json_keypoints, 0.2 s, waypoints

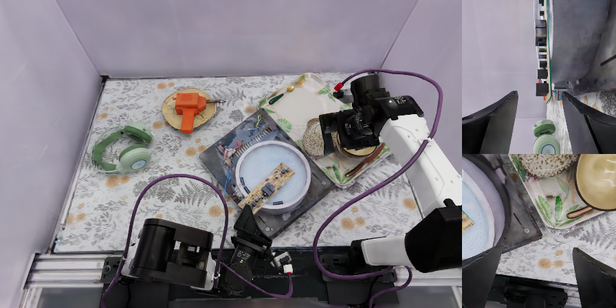R 289 -267 179, 41 6 -91, 15 -99 0, 84. L 128 -8 95, 90 -43 -4, -6 -3 -100, 52. Camera -127 25 847, 51 2 -86, 0 -100 -2
{"right": {"points": [240.5, -274.3, 288.7, 281.2, -215.1, 179.3, 297.3, -318.2, 179.4]}, "left": {"points": [19.7, 42.8, 99.9, 125.9, -9.7, 59.4, 130.2, -7.2, 131.0]}}

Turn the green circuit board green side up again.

{"right": {"points": [240.8, -273.6, 288.8, 281.6, -215.0, 179.1, 297.3, -318.6, 179.6]}, "left": {"points": [9.2, 55.5, 99.0, 118.4, 8.6, 59.1, 121.9, 11.2, 131.2]}}
